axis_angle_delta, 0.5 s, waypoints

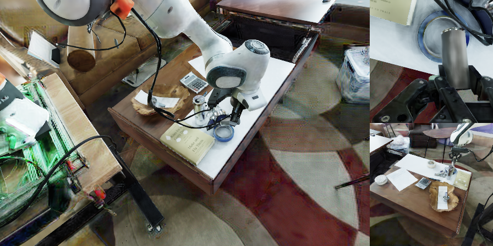R 602 -319 107, -4 9 -99, 90 44 1, 34. Camera 190 -613 746, 31 53 -79, 77 -63 -12

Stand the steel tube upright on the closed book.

position: -2.1 0.4 2.3; rotation: -0.94 -0.31 -0.17 9.4; gripper: 0.0
